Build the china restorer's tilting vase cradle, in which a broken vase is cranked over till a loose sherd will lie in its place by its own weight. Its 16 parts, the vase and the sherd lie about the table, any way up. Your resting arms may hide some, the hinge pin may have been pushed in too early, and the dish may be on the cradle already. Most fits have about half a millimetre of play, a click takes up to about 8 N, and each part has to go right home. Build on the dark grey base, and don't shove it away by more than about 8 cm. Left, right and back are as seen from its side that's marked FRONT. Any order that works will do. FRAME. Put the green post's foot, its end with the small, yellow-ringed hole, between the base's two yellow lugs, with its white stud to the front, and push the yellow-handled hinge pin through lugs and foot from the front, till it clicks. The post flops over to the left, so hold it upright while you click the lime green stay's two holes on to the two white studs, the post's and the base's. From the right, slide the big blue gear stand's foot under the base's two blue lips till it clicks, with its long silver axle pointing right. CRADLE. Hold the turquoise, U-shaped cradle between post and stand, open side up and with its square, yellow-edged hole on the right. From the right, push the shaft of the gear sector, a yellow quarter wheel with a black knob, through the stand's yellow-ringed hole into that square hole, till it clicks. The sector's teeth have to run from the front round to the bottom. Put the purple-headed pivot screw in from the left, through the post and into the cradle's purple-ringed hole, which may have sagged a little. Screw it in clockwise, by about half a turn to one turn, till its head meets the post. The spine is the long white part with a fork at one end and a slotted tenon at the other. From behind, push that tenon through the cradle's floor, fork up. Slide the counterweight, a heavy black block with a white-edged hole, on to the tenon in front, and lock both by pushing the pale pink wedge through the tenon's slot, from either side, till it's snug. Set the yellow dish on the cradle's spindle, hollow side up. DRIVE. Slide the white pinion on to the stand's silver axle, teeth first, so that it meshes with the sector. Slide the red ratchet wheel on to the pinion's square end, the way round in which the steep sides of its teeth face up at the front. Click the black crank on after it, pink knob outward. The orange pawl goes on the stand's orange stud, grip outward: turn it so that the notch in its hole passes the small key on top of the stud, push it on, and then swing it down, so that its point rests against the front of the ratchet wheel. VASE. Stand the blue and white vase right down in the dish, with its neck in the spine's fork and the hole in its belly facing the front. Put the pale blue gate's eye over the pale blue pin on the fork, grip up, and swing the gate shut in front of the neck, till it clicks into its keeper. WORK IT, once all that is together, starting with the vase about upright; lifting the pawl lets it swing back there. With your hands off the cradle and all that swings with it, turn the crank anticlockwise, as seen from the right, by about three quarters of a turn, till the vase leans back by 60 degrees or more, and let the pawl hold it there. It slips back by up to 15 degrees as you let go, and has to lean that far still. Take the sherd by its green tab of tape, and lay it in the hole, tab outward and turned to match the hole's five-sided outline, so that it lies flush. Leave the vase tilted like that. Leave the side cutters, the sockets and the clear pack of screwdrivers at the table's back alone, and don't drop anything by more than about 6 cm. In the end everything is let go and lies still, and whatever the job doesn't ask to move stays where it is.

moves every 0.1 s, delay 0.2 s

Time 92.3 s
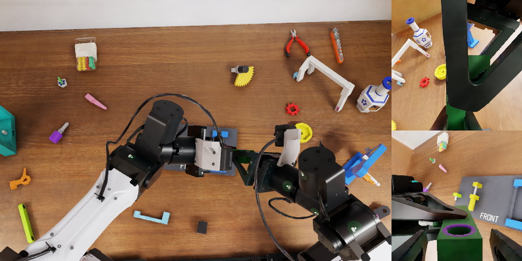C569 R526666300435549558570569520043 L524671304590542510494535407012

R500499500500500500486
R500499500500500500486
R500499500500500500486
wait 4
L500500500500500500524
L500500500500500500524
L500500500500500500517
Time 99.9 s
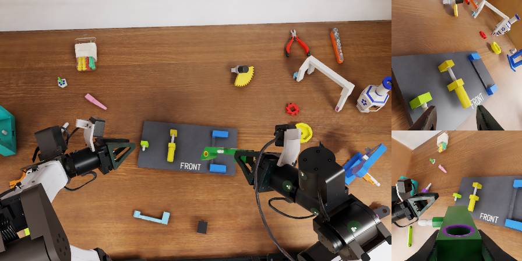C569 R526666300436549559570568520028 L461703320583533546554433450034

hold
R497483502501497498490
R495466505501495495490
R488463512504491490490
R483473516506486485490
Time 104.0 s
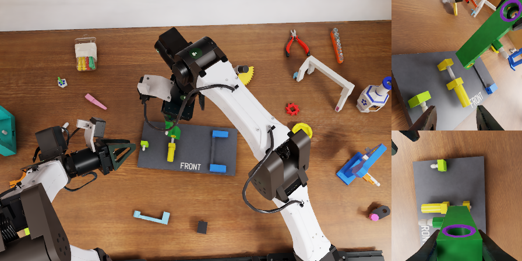C569 R486690332467594492515513598028 L461703319583533545554433450034

R499503497
hold
hold
hold
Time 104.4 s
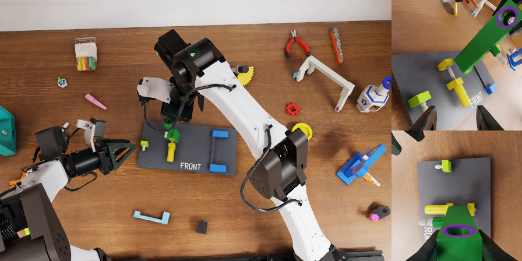C569 R486691331467594489513516598028 L461703319583533545554433450034

hold
L500504492497501504500
L499507484493503509500
L508514482493504516500
L516516486496506522500
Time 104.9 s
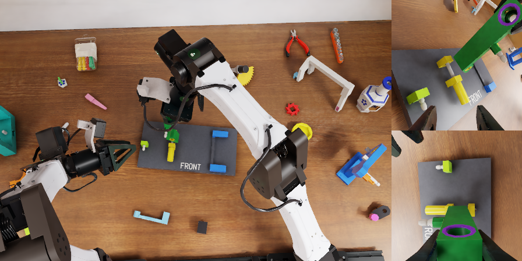C569 R486691331466594489513516598028 L462704317583536542554429454034

L521520484495504525500
L520527480491500525500
L516531478489494525500
L512531479490490525500
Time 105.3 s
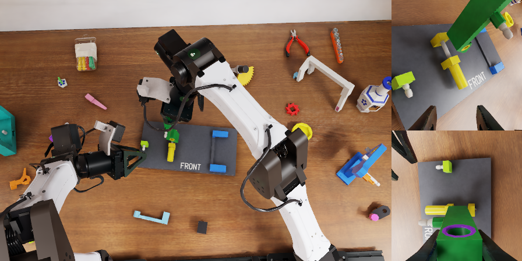C569 R486691331466594489513516598028 L469708313577554533563440451034

L508527482494485525500
L505524485498481524500
L501518489502476520500
L497514491505473516500
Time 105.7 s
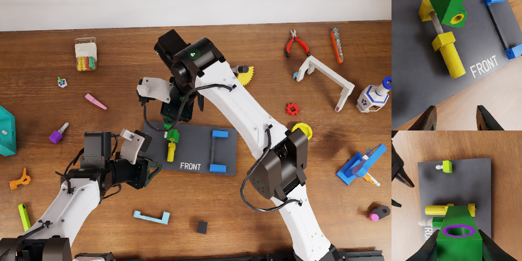C569 R486691331466594489513516598028 L478714308561572533577456454034

L494509494508471511500
L492505496510470507500
L491501498511469502500
L490498499512470498500
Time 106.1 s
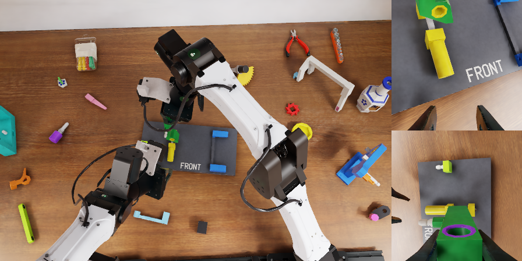C569 R486691331466594489513516598028 L483714305545575549588471463034

L487501503509474497500
L486506505506479497500
L487510506504483498500
L489514503502487499500
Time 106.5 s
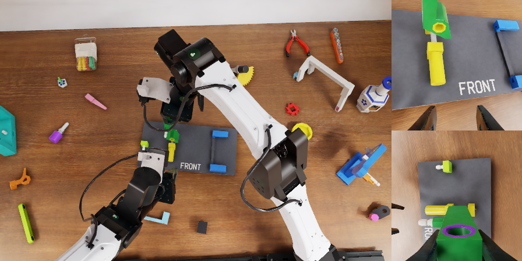C569 R486691331466594489513516598028 L486711305536565567593472478034

L490515501501489499500
L489513499500491500500
L489513496499493501500
L489511495499494501500
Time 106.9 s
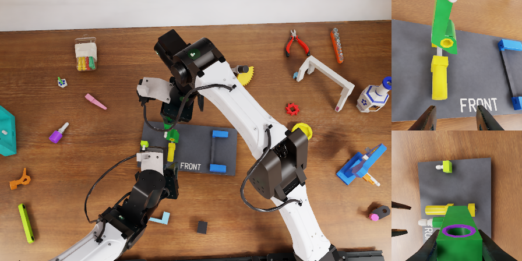C569 R486691331466594489513516598028 L486711308531560573594469485034

L489510495499495501500
L489510495499496501500
L490510495499496502500
L492507496499497501500
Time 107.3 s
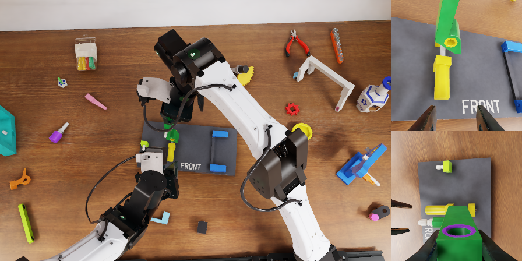C569 R486691331466594489513516598028 L486712308530560574594469487034

L495503499
L497501499
hold
hold
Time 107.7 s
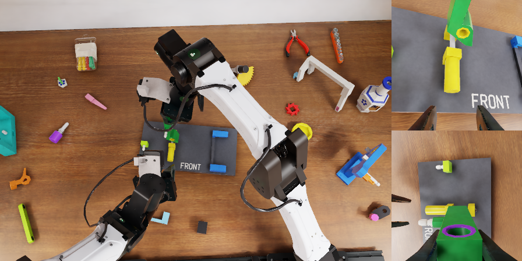C569 R486691331466594489513516598028 L484714307527561574595470490034

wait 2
L501502506501500502500
L501506511502500503500
L501511512501500504500
L500511511500500504500
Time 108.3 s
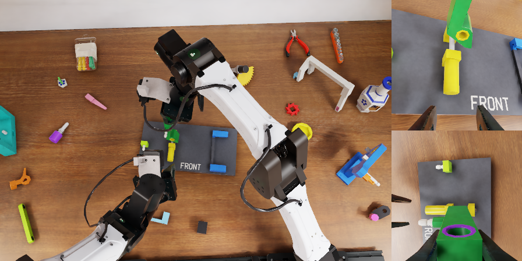C569 R486691331466594489513516598028 L484714308527560575595469490034

L501508511500500503500
L502505512
L504503513
L505501514
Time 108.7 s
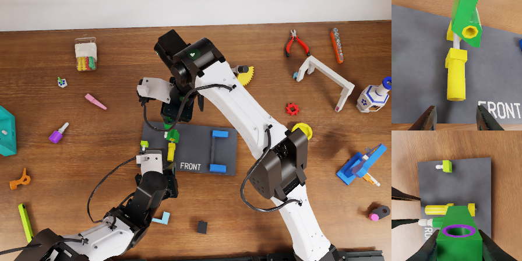C569 R486691331467594489513516598028 L484719310525561575595471491034

L507499515
L507498516
L507497515
L507497514
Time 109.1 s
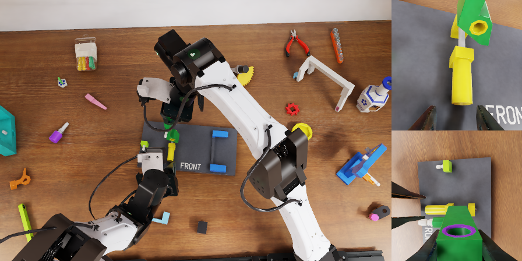C569 R486691331467594489513516598028 L484721312524562575596472492034

L507497511
L506497509
L505497508
L506497507
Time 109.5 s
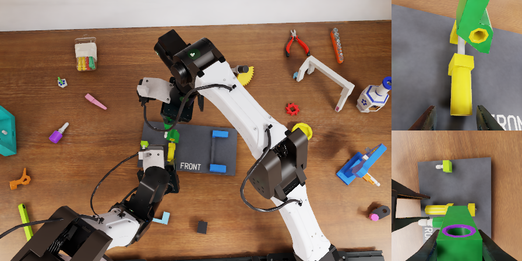C569 R486691331467594489513516598028 L484721313524561576596472492034

L506497507
L505497506
L504498504
L503499502
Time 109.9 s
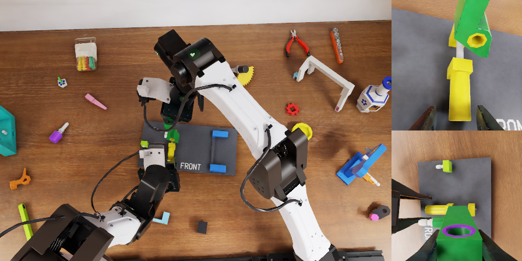C569 R486691331467594489513516598028 L485721315523561576596473492034

hold
hold
hold
hold
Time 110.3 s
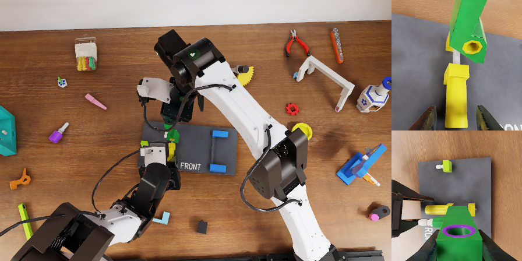C569 R486691331467594489513516598028 L485721315524560576596473491034

hold
L500500500500500500471
L500500500500500500471
L500500499500500500489
L500500499500500500490
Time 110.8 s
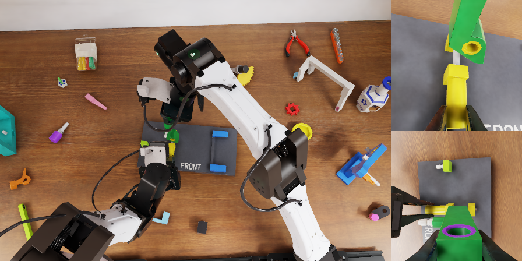C569 R486691331467594489513516598028 L485721316524560576596473491016

L500500499500500500490
L500500500500500500490
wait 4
L501500499500500503490
L502500498500501507490
L501500498501501510490
L501500498501501511490
L500500498501501512490
L500500498501501512490
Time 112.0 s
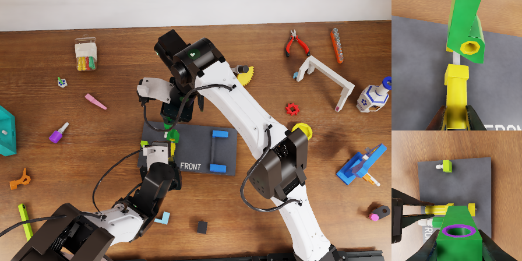C569 R486691331467594489513516598028 L485721316520562576597479491016

L500500498501501512490
L500500497501501512490
L500500497501501512490
L500500497501501512490
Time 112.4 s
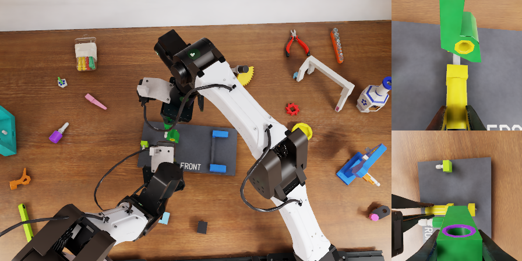C569 R486691331467594489513516598028 L485720316513563576599491491016

L501500497501501512490
L501500497501501512490
L501500497502501512490
L501500497502501512490
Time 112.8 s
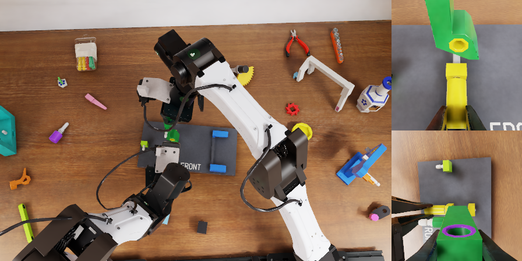C569 R486691331467594489513516598028 L485720315506564577600502491016

L501500497501501513490
L501500498501501513490
L501500498501501512490
L501500498501501512490
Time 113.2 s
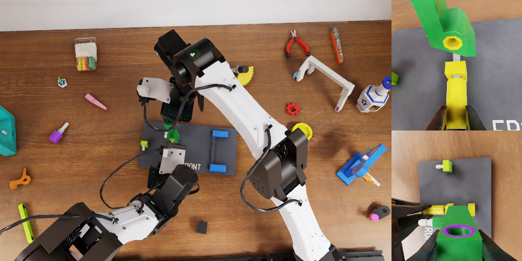C569 R486691331467594489513516598028 L485720315498563577599514491016

L501500496501501509490
L501500494501501505490
L501500492500501503490
L501500491
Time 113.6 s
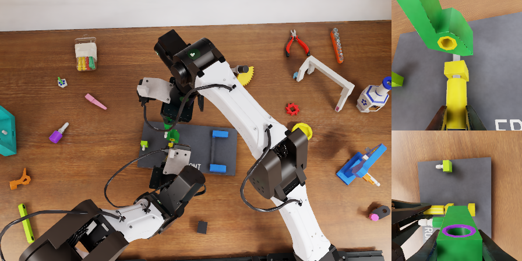C569 R486691331467594489513516598028 L485720314492562578597524491016

L501500490
L501500490
L501500491
L501500492
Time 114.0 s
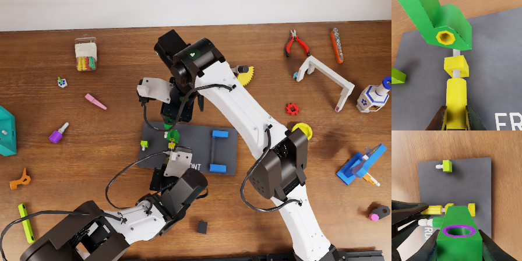C569 R486691331467594489513516598028 L485720313490562578596527491016

L501500493
L501500493
L501500494
L501500494
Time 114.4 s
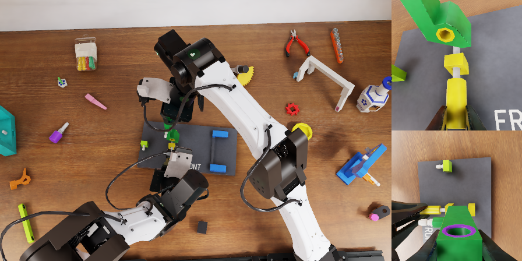C569 R486691331467594489513516598028 L485720313490562578596527491016

L501500494
L501500496
L501500498
hold
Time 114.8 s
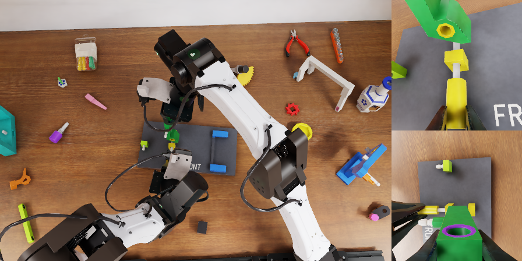C569 R486691331467594489513516598028 L485720312490562578596527491016

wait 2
L500500496
L500500493
L499500491
L500500490501500499490
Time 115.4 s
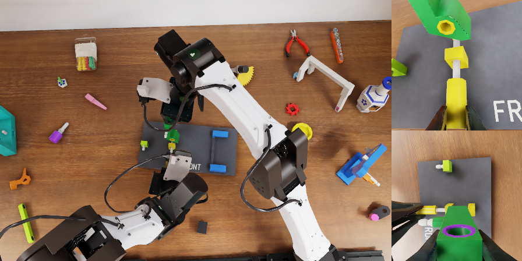C569 R486691331467594489513516598028 L485720311491562578596527490016

L500500490
L500500491
L500499493
L500499495
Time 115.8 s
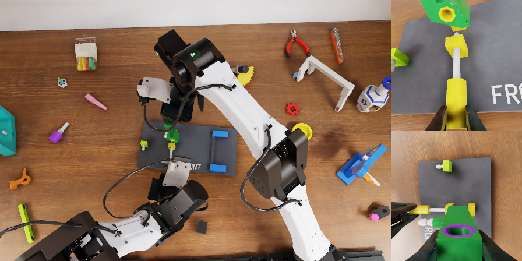C569 R486691331467594489513516598028 L484720307491561578596527490016

L500499495
L500500495
L500500495
L501500497
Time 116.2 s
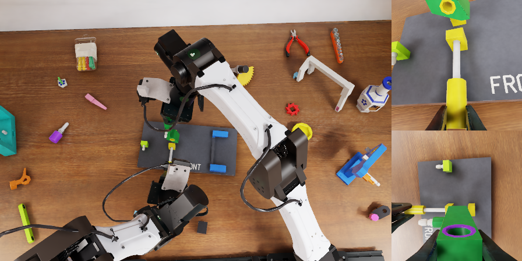C569 R486691331467594489513516598028 L484720305491562578596526490016

hold
hold
hold
R501499501501499501490
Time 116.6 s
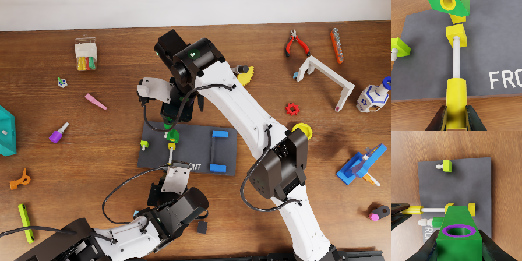C569 R486691331467594489513516598028 L484720304491562578596525491016

R502498502
R501498502
R500497503502499502490
R500498503502499502490
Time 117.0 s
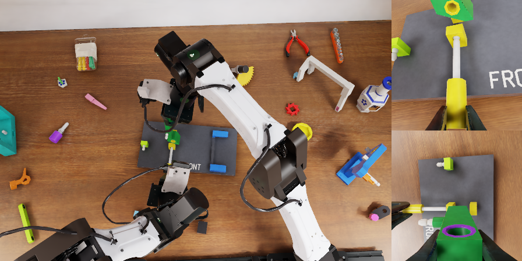C569 R486692331467594488513517598028 L484720304491562578596526491016

R500498504502499503490
R499494504503499503490
R500492504503499503490
R500491504503499503490
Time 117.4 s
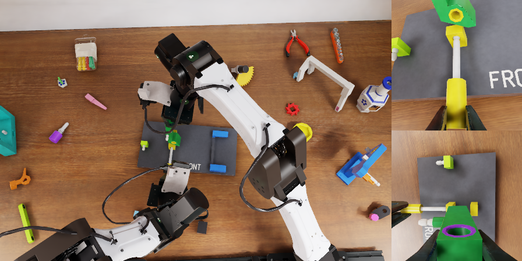C569 R486694330468594487513518598028 L484720304491562578596526491016

R500490504503499503490
R500490504503499503490
R500490504503499503490
R500491504502500503490
R499491503502500503490
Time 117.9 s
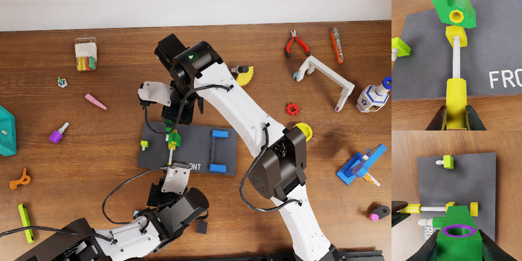C569 R486695330468594487512518598028 L484720304491562578596526491016

R499491502
R500492500
R500495500
R501497500
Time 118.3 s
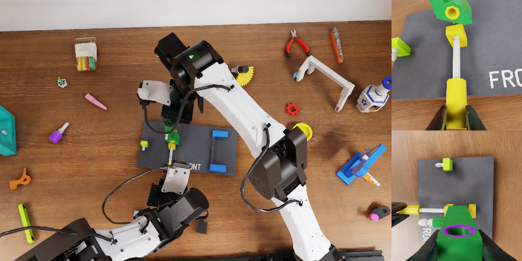C569 R486693331467594488511516598028 L484720304491562578596526491016

hold
hold
hold
hold
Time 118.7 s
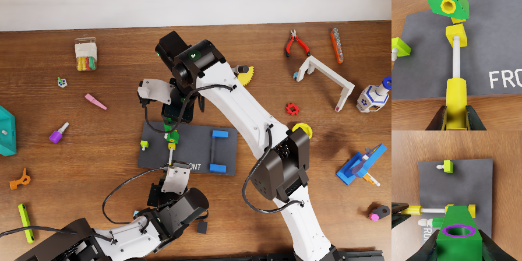C569 R486692331466593489511516598028 L484720304491561578596526491016

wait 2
R498501500
R496501500
R496500500
R496500501
R497500502
R497500502
R497500502
R497500502
R498502501
R499505500
R499507499
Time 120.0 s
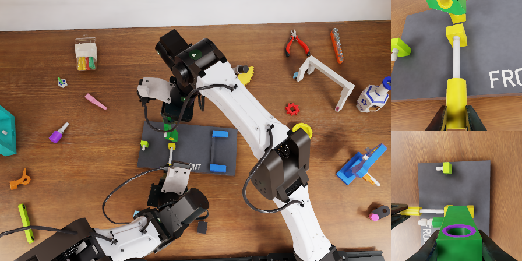C569 R485691332465593490511515598028 L484720304491561578596526490016

R499507500
R499507500
R500506499
R500503499
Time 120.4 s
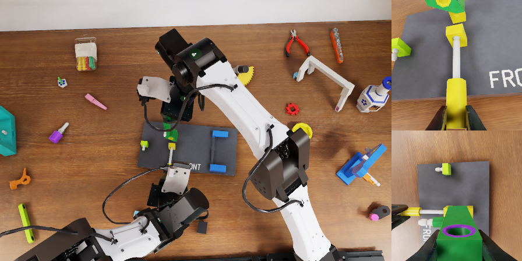C569 R485691332465593490511515598028 L484720304491561578596526490016

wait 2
R499501497
R499502495
R499502495
R499502495
R499498497
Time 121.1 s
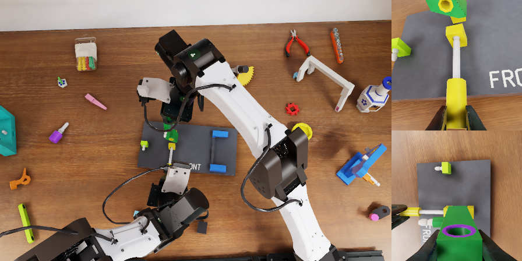C569 R485692332465593489512516598028 L484720304491561578596526490016

R499498497
R499498498
R499498498
R500497498
R500496498
R500495499
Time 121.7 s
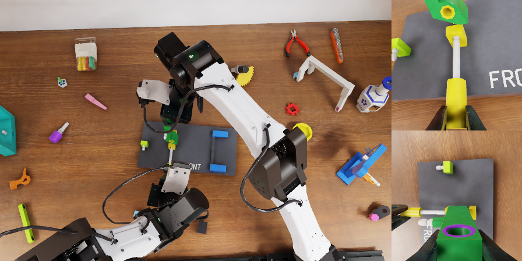C569 R485693331466593488512517598028 L484720304491561578596526490016

R501495499
R500495499
R500496499
R500496500
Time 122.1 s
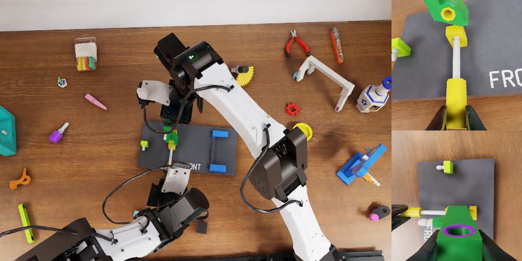C569 R485694331466593488512517598028 L484720304491561578596526490016

R501496501
R501497501
R501497501
R501498501
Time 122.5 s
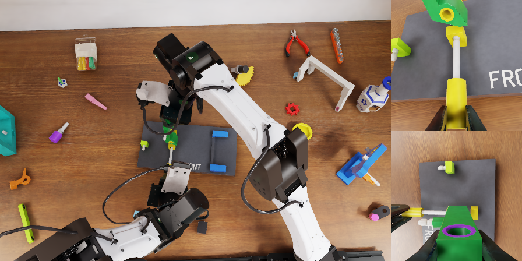C569 R485693330466593488511517598028 L484720304491561578596526490016

R502501503
R504504505
R504505505
R504506506
R503506505
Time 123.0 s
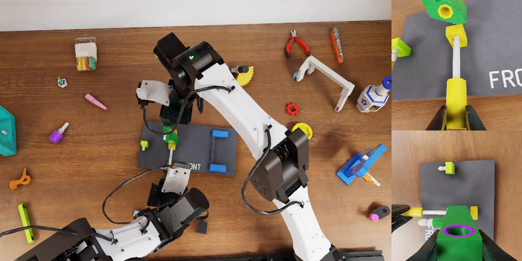C569 R485692330466593489511516598028 L484720304491561578596526490016

R503505504
R503505504
R503505503
R503504503
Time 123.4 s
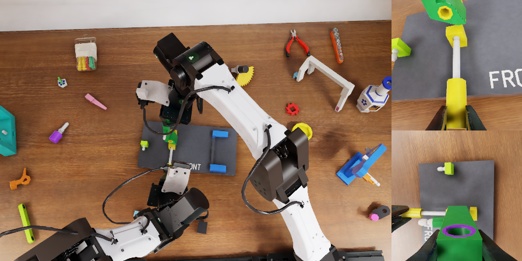C569 R485693330465593489511516598028 L484720304491561578596526490016

R503504504
R503503503
R502503503
R501503502
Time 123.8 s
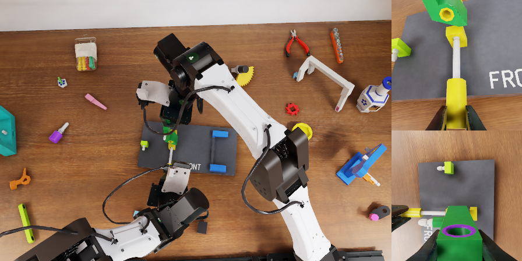C569 R485693331466593489511516598028 L484720304491561578596526491016

R500502501
R500502500
R500502500
R500502500
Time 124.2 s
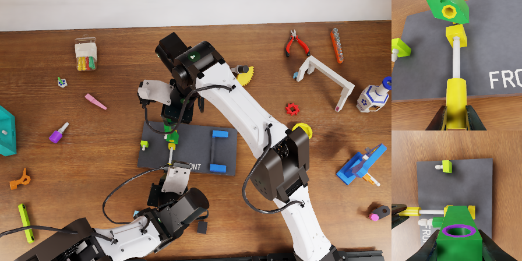C569 R486693331465593489511516598028 L484720304491561578596526491016

R500502500
R500502500
R500502500
R500502500
R500502500
R500502500
R500503502
R501503503
R499503501501500500490
R497503499502499500490
R497503496503499499490
R499501495505500499490
R499501495506500498490
R499501494506500497490
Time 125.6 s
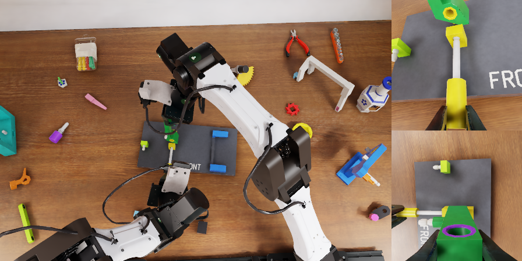C569 R486694331464593490511515598028 L484720304491561578596526491016

R498501494507500497490
R499500494507500497490
R499500494507501497490
R499499494506501497490
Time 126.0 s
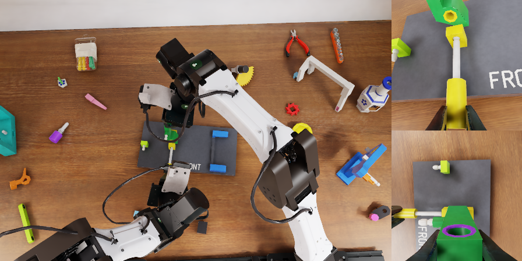C569 R485695330464593495510510599028 L484720304491561578596526491016

R500498493506501497490
R500497493506501497490
R501496494505501498490
R500493496504501499490
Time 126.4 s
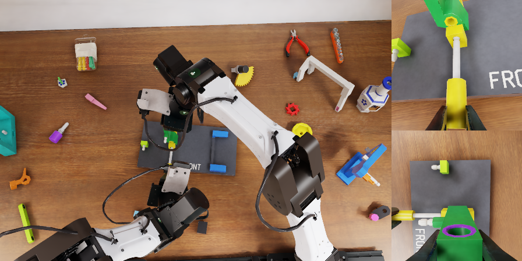C569 R485696329466594499510504599028 L484720304491561578596526491016

R500490496503501500490
R498488497
R498487497503501501490
R497488497
